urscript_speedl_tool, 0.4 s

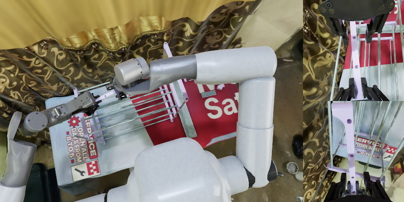R -137 759 226, -33 94 6, 45 21 -87, 32. L -210 788 201, 57 67 47, 45 22 -86, 13. Camera 1231, 0 97 24, 100 0 0

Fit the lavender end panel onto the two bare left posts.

speedl(in_tool([0.000, -0.004, 0.020, 0.01, 0.00, 0.00]), a=5) # right
rq_move(143) # right
speedl(in_tool([0.000, -0.001, 0.000, 0.00, 0.00, 0.00]), a=5) # left
rq_move(255) # left
